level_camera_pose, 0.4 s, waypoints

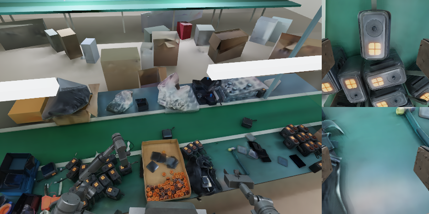R 519 1116 477, 6 63 77, 100 -2 -6, 78. L -223 1081 526, 1 100 0, 42 0 -91, 78. Camera 1252, 2 71 70, 100 -3 0
R630779369506563577600498494078 L444770382501600500542500409078

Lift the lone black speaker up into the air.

L443793382501600500543500410072
